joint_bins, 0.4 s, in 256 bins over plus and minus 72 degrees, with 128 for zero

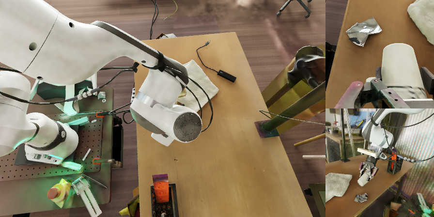R joints 4 8 -8 -133 39 125 48, 471 65 162, -11 51 -85, 98 19 -1, 61. Camera 448 -244 825, 2 45 -89, 100 -6 -1

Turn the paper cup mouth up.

134 116 140 122 72 139 185 176
